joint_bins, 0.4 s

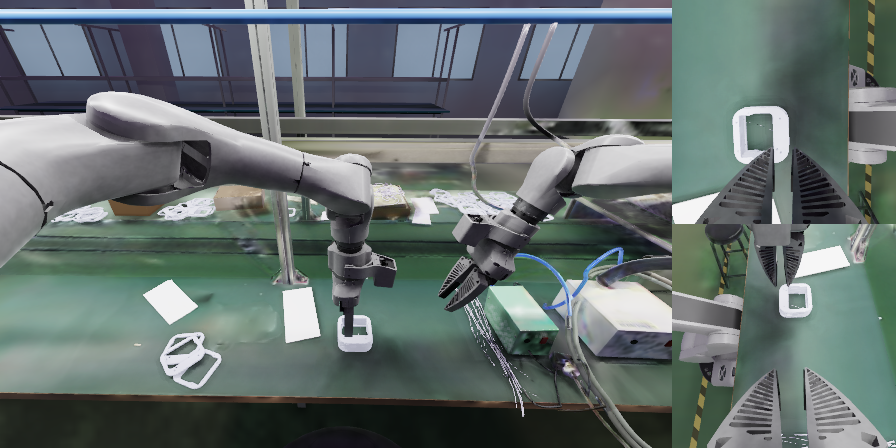R joints 45 -71 -129 -103 37 -17 62, 336 -238 161, 0 41 -91, 100 0 0, 33. L joints -26 13 110 -90 -52 64 -42, 325 -10 79, -1 -1 -100, -100 6 1, 23. Base. Camera -117 24 627, 86 0 -50, 0 -100 0

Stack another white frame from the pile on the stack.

128 128 128 128 128 128 128 70 97 170 146 86 139 105 109 49 128 128 128
